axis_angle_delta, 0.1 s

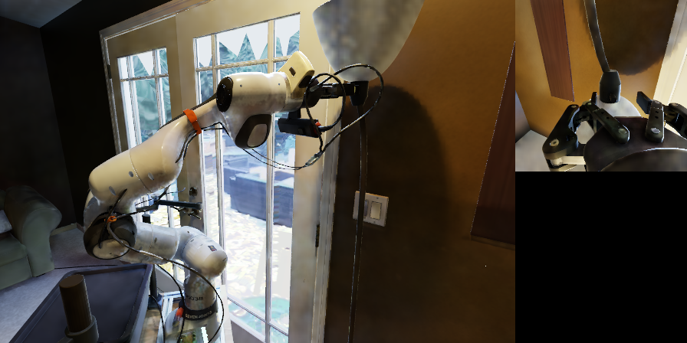R 408 -154 851, 96 28 4, -28 96 -1, 70. Camera 30 -791 813, 21 95 -25, 98 -22 0

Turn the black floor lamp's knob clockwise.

position: 0.4 -0.3 0.1; rotation: 0.67 0.64 -0.38 1.6; gripper: 7.0
